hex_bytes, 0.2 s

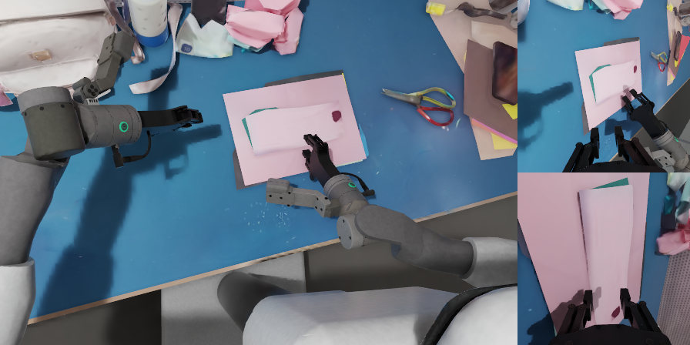R 282 810 209, -15 68 72, -14 -74 66, 34. L 26 680 212, 67 68 29, 68 -72 11, 20. Camera 852, 21 96 18, 98 -21 0

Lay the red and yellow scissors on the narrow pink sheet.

7F98747349C77EE820726800800800800800800B48
